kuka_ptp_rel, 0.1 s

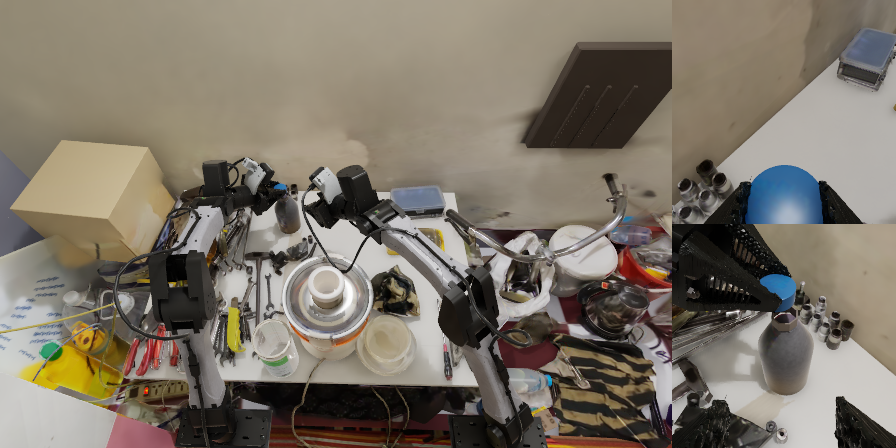R joints 37 133 125 -24 -14 -8, 494 120 550, 51 69 -51, 80 -60 -1, 53. L joints 4 122 98 -13 50 30, 561 222 521, 56 -73 -39, -79 -61 1, 33. Camera -102 35 1326, 56 3 -82, 3 -100 -2

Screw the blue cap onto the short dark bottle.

R: GRIP(54.1)
L: GRIP(26.3)
